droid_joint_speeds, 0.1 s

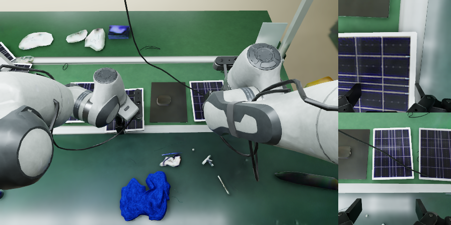R joints 19 7 -11 -132 -2 160 9, 608 -209 219, 37 -1 -93, 0 -100 1, 88. L joints 3 43 -11 -106 22 154 60, 663 178 14, 13 1 -99, -99 -7 -13, 88. Camera 115 -12 877, 57 -1 -82, -1 -100 0

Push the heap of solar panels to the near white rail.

[0.00, 0.00, 0.00, 0.00, 0.00, 0.00, 0.00, 0.00, 0.02, 0.04, -0.02, 0.08, -0.02, -0.04, 0.05, 0.01]
